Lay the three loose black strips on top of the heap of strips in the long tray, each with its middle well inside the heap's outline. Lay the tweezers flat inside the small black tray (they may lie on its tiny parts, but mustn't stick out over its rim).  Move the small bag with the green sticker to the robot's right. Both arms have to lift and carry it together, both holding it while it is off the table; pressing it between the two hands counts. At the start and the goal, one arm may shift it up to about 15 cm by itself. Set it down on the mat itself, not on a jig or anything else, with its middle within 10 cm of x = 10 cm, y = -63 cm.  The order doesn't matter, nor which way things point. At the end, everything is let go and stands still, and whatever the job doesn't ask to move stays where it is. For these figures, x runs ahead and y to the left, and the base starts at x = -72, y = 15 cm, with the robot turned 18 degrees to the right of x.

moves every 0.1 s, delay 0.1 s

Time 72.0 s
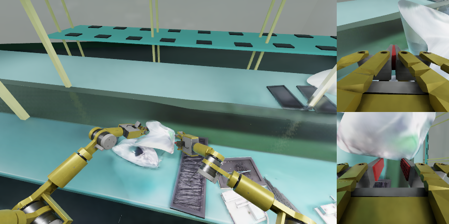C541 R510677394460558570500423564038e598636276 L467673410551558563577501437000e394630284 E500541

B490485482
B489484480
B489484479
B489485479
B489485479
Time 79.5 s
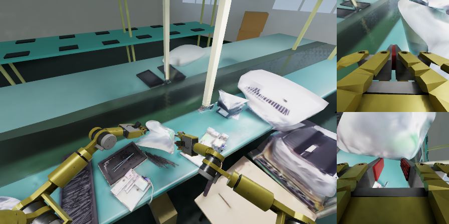C541 R511682397460558571500423564038e597640279 L468678414552558563577501436000e394635288 E500541

hold
R501499505 L503500504500499499500
R504500511500498500500 L505501508
R505500513 L506501509500498500500
R506500513500498500500 L506501509
R505500513 L506501509500498500500
R505500514501499499500 L505500510
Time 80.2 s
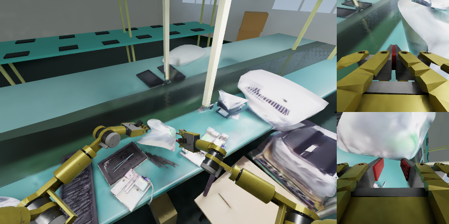C541 R513682402458559569499423564038e600638284 L470678418550558564579501438000e397633290 E500541

R504500513501498500500 L506501509500499500500e502492510
R504500511e508492512 L506500508e500493509
R505500511500499500500 L505501508500499500500
R505501513500498500500 L505501510500498500500
R505501513 L506502510
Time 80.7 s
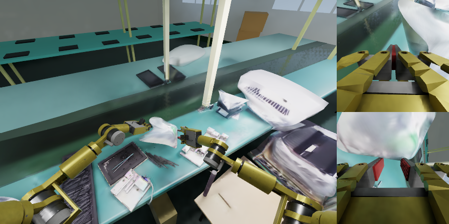C541 R516683408456558568497423564038e603634290 L472679423548558566580501440000e400630294 E500541

R505501513500498500500 L507502509500498500500e503491510
R505502513 L506501509
R506501514501498499500 L506501510500499501500
R505501513 L506502510
R503500508 L505500506
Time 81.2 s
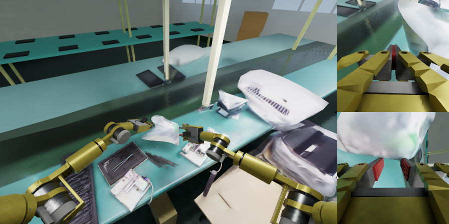C541 R519684415454558567495423564038e605629295 L474681428546559567582501443000e403625299 E500541

R502501507500499500500 L503501506500499500500
R504503511 L505502508
R506503513500498500500 L506503508500498500500e503489510
R505502513 L506503509e503488511
R505502514500498500500e497490510 L506503510501499500500
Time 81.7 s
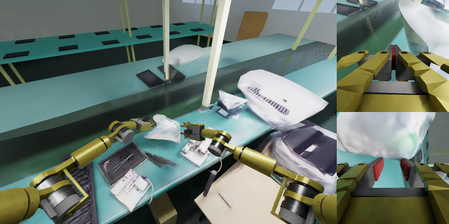C541 R521686421453558566493423564038e606624300 L477682432544559568584500445000e406621303 E500541

R504502513 L506502510
R504501510 L505502507
R504502510500499500500 L505502508500499500500
R504504511500498500500 L506503509500498500500
R505503513 L506503509
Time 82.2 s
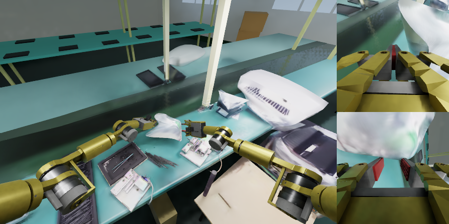C541 R523688427450558564492423564038e604618306 L479684437543558569585500447000e412613308 E500541

R506504513500498499500 L506504509500498501500e523460518
R504503513 L507502510
R505502513501499500500e496513504 L506501509
R504505512e495521502 L505505510500499500500
R503506512499499502500 L506507510
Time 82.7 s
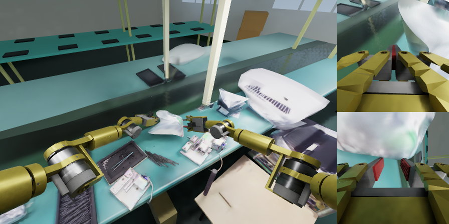C540 R524681436449558563489423562038e600606315 L479678445540558571587500450000e419596316 E500541

R504506512 L507506509501499500500
R502503508 L504505506
R502505507501499500500 L504506506
R504506510e495513506 L505506509500499500500e503513504
R503504508500499500500 L504505506
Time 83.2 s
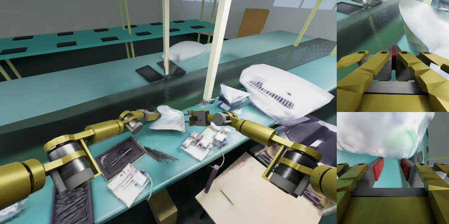C540 R529672436447558562488423562038e603599313 L484669444538558572588500453000e424589313 E500541

R502505508 L505506506
R503506510 L505507508499499500500
R502506509500499501500 L505507506500498500500
R502504505 L504505506500500501500
R500503505 L504505505
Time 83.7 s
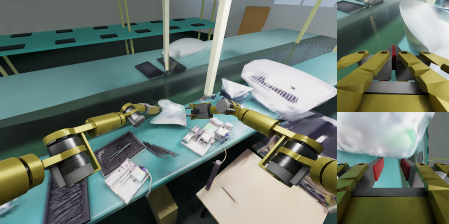C542 R527667434445558561487423562038e597597311 L482664441536558573589501455000e423589309 E500541

R502506506500498499500 L504506506
R502505507 L504505505
R502506506e502518503 L503506504499499500500
R501506504e505521502 L504506504
R501506504 L504506504
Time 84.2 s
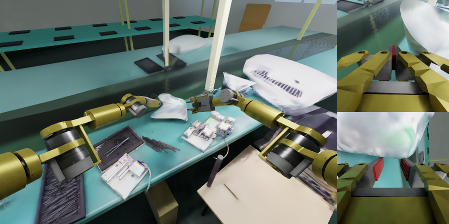C541 R533651441445558560486423562038e603586317 L488649447536558573590500456000e429578314 E500541

R501506504 L503505503
R501505503 L503505503
R501505503501499500500 L502505503
R501505503 L502504502
R501505502e497502502 L502504502
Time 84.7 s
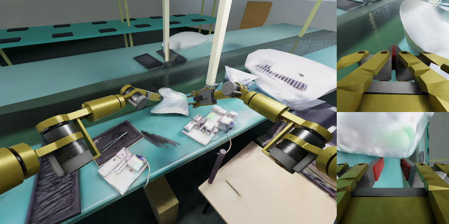C541 R529648444444558559485423562038e600587319 L484645450535558573590501456000e424579316 E500541

R500502502e499504502 L502503501
R501504502e496504501 L502503501
R499502500 L501503500
R502505500e496500500 L500504500
R501503500e493497499 L501503500e503498499
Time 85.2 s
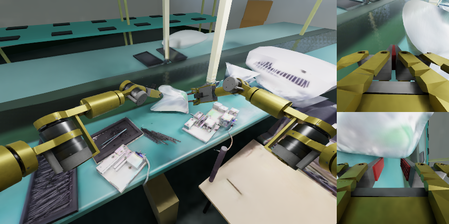C541 R532640442445558560487423562038e602581316 L488637448537558572589500455000e426573315 E500541

R500503500e491497499 L501503500e504497498
R500503500e491498499 L501502500
R500503500e491498499 L502503499
R500503500e495504499 L501503500
R499502500e495504499 L501503500
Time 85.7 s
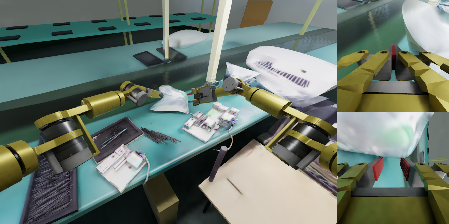C541 R533641442445558560486423562038e602580316 L488638448537558572589500455000e426572315 E500541

R500504500e493500499 L501504500e503501498
R500503500e491497499 L500503500e505496498
R500503500e490498499 L500502500
R500503500e491498499 L503502499
Re491498499 L501502499
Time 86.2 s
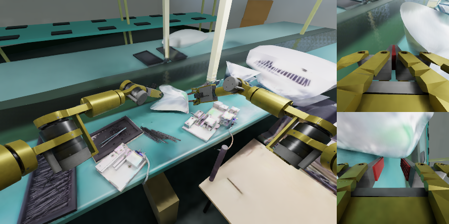C541 R529638445444558559486423562038e602578320 L485635450536558573590500456000e425569316 E500541

Re492498498
Re492498498
Re492498498
R503500498 L496501501
R507500497 L491500502
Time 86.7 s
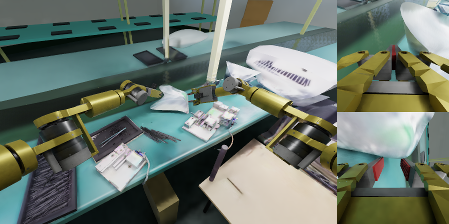C541 R529638445444558559486423562038e602577320 L485635451536558573590500456000e426568316 E500541

R511498496 L491498498e511478496
R511494493 L492494494e516467495
R511493492 L496490494498499499500
R507496496 L497493495501499500500
R507496496 L495494494e508478497
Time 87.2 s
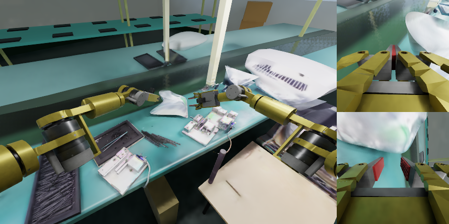C541 R533649442444558559485422561038e608588318 L481646449536559572590499456000e427572315 E500541

R508494494 L493495494500501500500
R507497496 L495495496501499500500
R516484488 L490487493498500499500
R512483489 L491485490498503499500
R508499496e495488495 L496488495501500498500
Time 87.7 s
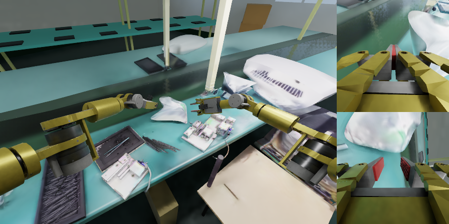C541 R543651437444557560486422562038e618588314 L482650445538560571588500453000e434568314 E500541

Re484487497 L499496497502498500500
R498498499 L500499496502497502500
R512483489 L492491492498501501500
R512483489 L492485489499502499500
R510501497 L497486494501498497500
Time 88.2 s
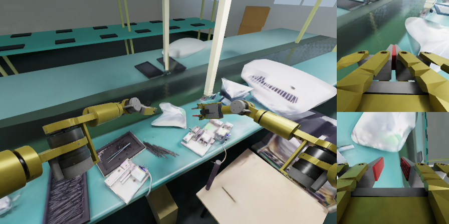C542 R540663430444557559486422561038e614598307 L474664438538559571588500453000e428576309 E500541

R500503500 L500494495501496501500e505488496
R506481495499500501523 L495479495500501500540
R507482494499500501523 L495479495500501500540
R506498499500500499516 L498487497501496501536e504484497
R508482495 L495479494499501500516
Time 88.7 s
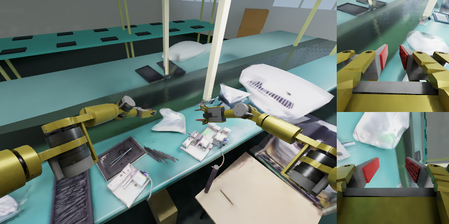C540 R548664435444557559485422561059e620596311 L475663443537558573589499455032e431570316 E500541

R507482494 L496479494499501499500
R506499498e489486496 L499487497502496501500
R504490498499501501522e494486495 L498485496500499500540
R502490497499501501522 L498485496500499501540
R505487497500501500517 L497479498500499500532
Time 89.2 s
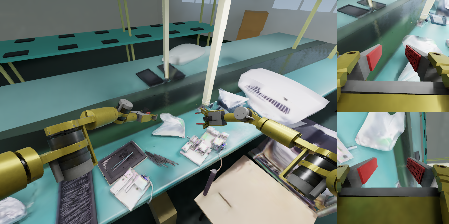C540 R547668433443558559485423562072e617598311 L471667441537558573589500455060e429572315 E500541

R503490498 L498486496500499501513
R503501499 L500493499
R501504499 L501500498
R500505499
R501505499
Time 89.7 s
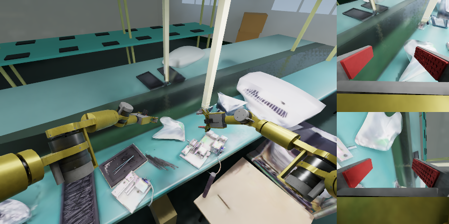C540 R553671429445558560486423562082e619598305 L475669437536558573589501455082e432572313 E500541

R501504499
R500502500
hold
hold
hold
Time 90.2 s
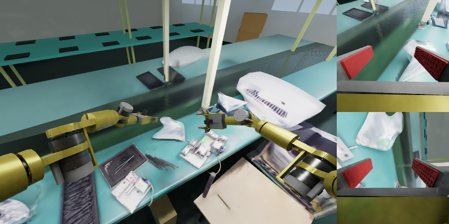C540 R553672428445558560487423562082e618599305 L475669437536558573589501455082e432572313 E500541

hold
hold
hold
hold
hold
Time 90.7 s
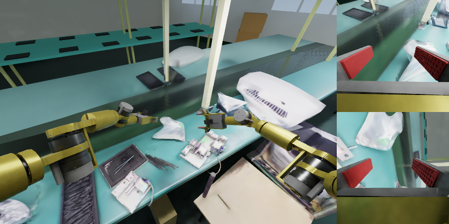C540 R553672428445558560487423562082e618599305 L475669437536558573589501455082e432572313 E500541

hold
hold
hold
hold
hold
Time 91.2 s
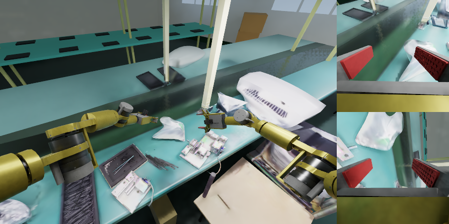C540 R553672428445558560487423562082e618599305 L475669437536558573589501455082e432572313 E500541

done
